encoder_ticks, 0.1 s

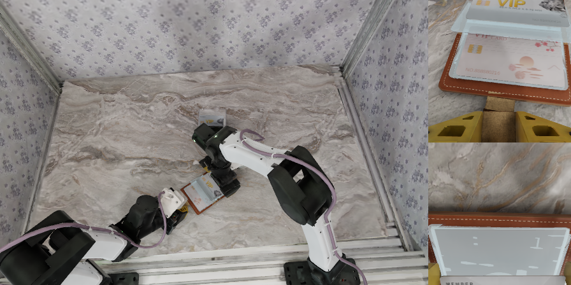R joints 40 121 87 -56 -6 98, 292 -36 26, -7 9 -99, -84 -54 1, 84. L joints -42 90 9 44 8 5, 220 84 16, 50 -62 -60, -77 -63 1, 20. Camera -40 -20 913, 47 -1 -88, -6 -100 -2
2500,3430,3042,1416,1975,3161,84,1567,3078,2155,2548,2143,2104,20

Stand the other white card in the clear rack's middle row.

2500,3429,3050,1401,2008,3162,78,1567,3078,2155,2548,2143,2105,17
